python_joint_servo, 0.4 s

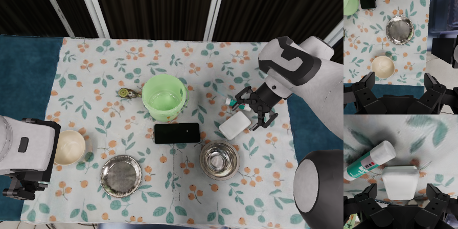R joints -5 43 -6 -95 27 106 -20, 558 -257 38, -39 45 -80, -77 -64 1, 85. L joints 0 -41 1 -154 0 113 45, 333 251 318, 2 -1 -100, -100 0 -2, 85. Camera 257 -8 834, 36 0 -93, 4 -100 1
right.servo_j([-0.080, 0.755, -0.100, -1.655, 0.473, 1.851, -0.342])
right.gripper.move(0.085)
left.servo_j([-0.008, -0.723, 0.018, -2.680, 0.001, 1.981, 0.786])
left.gripper.move(0.085)

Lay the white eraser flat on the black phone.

right.servo_j([-0.070, 0.753, -0.091, -1.703, 0.486, 1.918, -0.354])
